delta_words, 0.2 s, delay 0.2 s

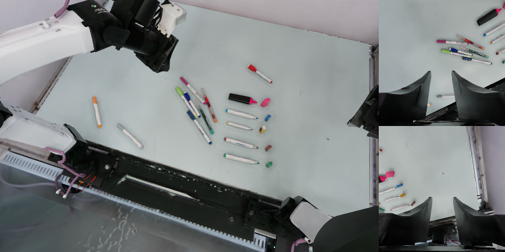R 434 528 229, 30 85 44, 83 0 -56, 49. L -81 526 431, 46 78 43, 68 0 -73, 45. Camera 712, 0 92 40, 100 0 0

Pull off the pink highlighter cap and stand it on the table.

R right 13 up 24 near 17 tipaway 2 cw 8 tipright 1 open 1 L right 0 open 1
